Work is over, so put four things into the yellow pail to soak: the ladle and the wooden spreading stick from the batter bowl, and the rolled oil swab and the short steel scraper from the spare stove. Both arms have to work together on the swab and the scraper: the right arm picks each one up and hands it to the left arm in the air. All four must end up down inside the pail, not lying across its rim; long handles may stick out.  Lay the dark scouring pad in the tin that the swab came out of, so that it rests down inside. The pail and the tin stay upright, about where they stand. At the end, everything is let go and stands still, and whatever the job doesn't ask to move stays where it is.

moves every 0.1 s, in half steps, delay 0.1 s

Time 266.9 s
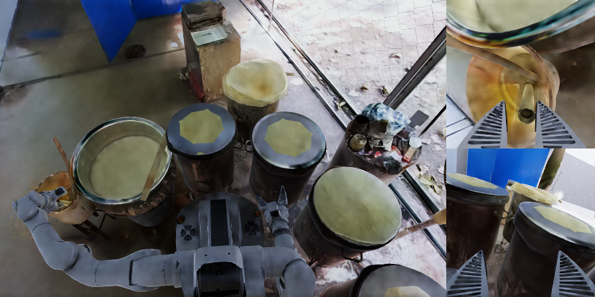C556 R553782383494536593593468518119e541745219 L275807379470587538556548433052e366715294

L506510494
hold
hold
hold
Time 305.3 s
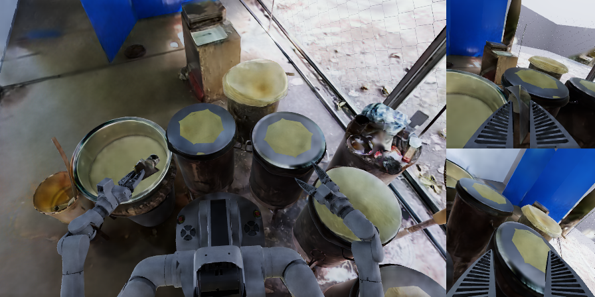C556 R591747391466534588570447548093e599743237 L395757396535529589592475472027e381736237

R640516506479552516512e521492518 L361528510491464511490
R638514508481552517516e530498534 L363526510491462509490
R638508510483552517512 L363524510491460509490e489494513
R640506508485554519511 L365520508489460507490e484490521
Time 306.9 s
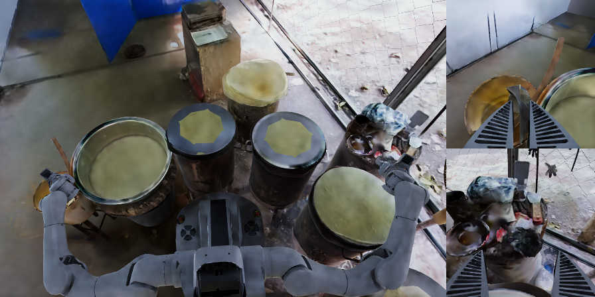C556 R698763406548567557576501435119e622729291 L285782392438568539550495586026e366716279

R510504503 L438488499502482502490
R504502498 L473490506504494500490e501502518
R504502496 L487478507e498516500
R504502496
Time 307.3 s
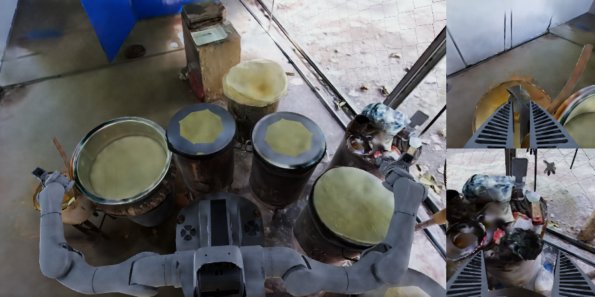C556 R698763406548567556576500434119e622727293 L277780392435567536543494590026e366709287

R504502496
R502502498
hold
hold
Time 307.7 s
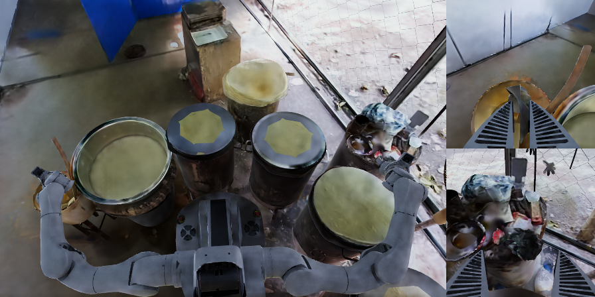C556 R699763406549567556575500434119e622727293 L277780392435567536544494590026e366710287

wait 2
R515518509 L490514499
R533534518500498500500 L482528499
R548550536 L470552502498500496490
R554564550 L458568505498500494490e501542540
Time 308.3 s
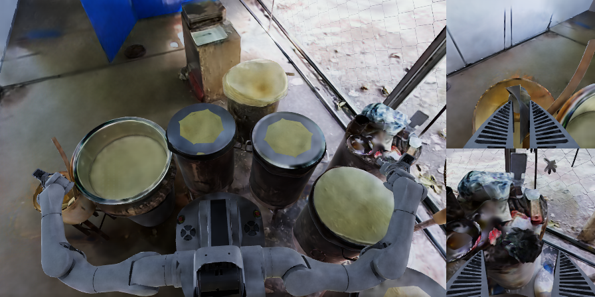C556 R704772410547568556576500435119e621726296 L274790390436569533544498590026e366713290

R545540541 L453560515502502496490e503550546
R530508532 L472592522501506490490
R515494535506500498500 L477588518497508492490
R515482543510500499500 L480572525496508496490
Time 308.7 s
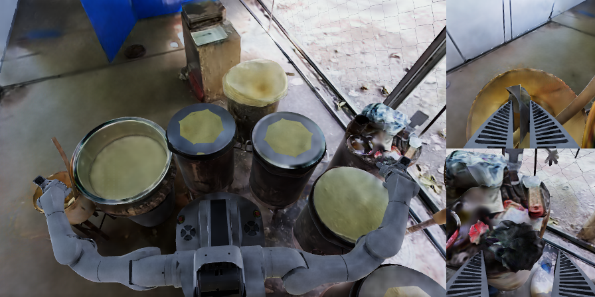C556 R711784413548569553576497435119e620725303 L266805390438571533547500588026e367719299

R511480537510500501500 L494560528496510498490
R508474531510500501500 L504548528496510498490
R505480520506500500460 L506534523496508498490
R503490510502500500460e495518516 L510522525500506498490
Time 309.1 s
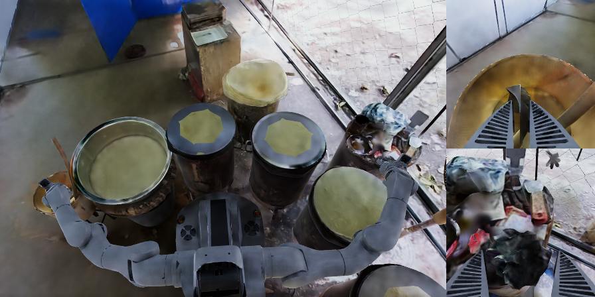C556 R713783417548567556576499435110e620727307 L264818392441574532553505585026e371720313

R499486508504500500474e493520514 L506510523502506500490e510500523
R489496511504500504500 L503508512
R494508500 L503504508500502500525
L502498506500500500525
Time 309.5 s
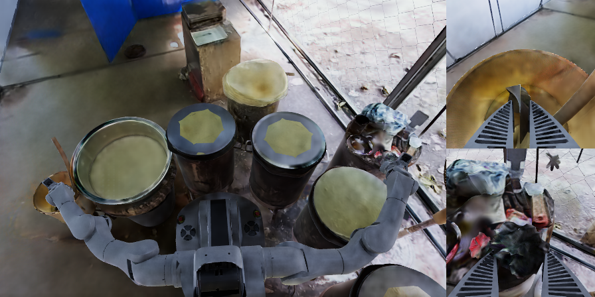C556 R713782418548567556576499435078e619729309 L265821395442575533556506583028e373719319

R500496502502500500506e493518508 L500496506502500500520
Re493518510
R492508503
L500498506
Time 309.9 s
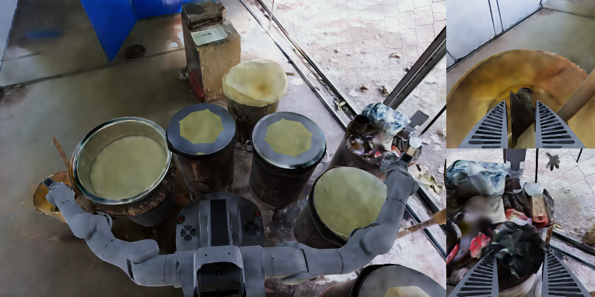C556 R713782418548567557576500435078e619730310 L265821395442575533556506583049e373719320

L500498504
hold
hold
hold
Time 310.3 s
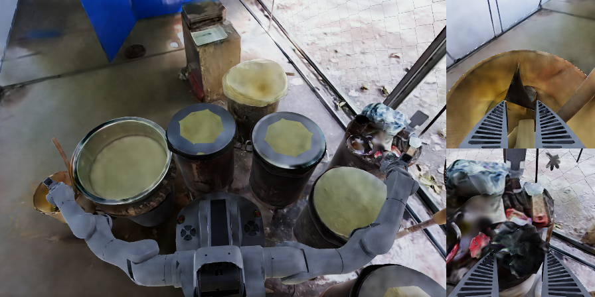C556 R713782418548567557576500435078e618731310 L265821396442574534556506583049e373719319

hold
hold
R500500500500500500539 L502492498
R500500500500500500539 L506482496
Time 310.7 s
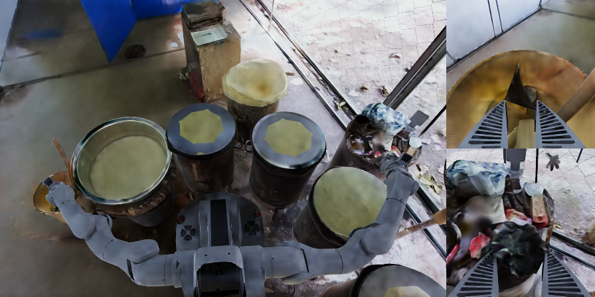C556 R713782418548567557576500435093e618731311 L265819396442574534555504583049e372719316

R500500500500500500523 L517458483
Re493516514 L526434474496502502500
R504500504500502500500e490516527 L531414464496506506500
R497504516 L535408460495506508500
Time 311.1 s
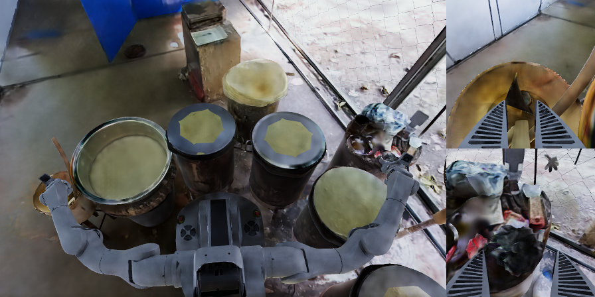C556 R713782419549567557576500435115e617732313 L270804396442573537555501583049e368719301

R513494517498506502500 L531422458493508510509
R523488520498508502500 L529438464493508510509e495502429
R520466528504506502500 L524450468495506510524e498528440
R510472525506504502500 L536476471496508504521
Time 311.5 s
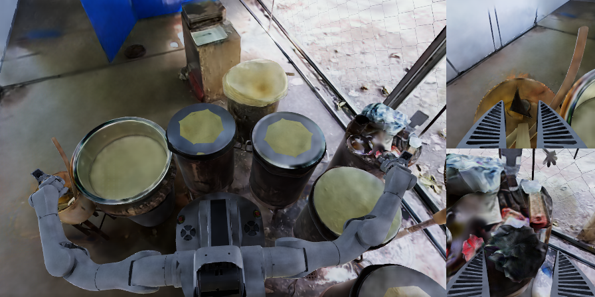C556 R716782421550569553574499432115e615731321 L275783391439568540558504581066e366715286

R503484514 L528482476496506504524
R500496506e489504519 L521486482498504504516
Re491506515 L515498491498504502508e501524484
R490510505 L507510492e500518496
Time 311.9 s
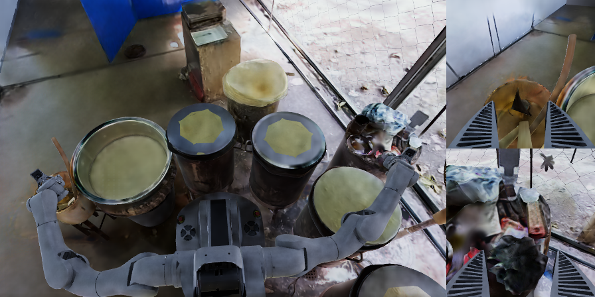C556 R717780423550568553573500431115e614729325 L279779388438567542561506579089e366719279

R496502502 L504506498
hold
hold
hold
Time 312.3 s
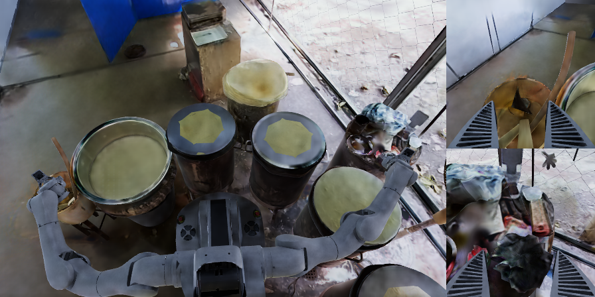C556 R716781423550568554573500432115e614730326 L279779388439567542561506579089e366720279

hold
hold
hold
R504500502498500500494
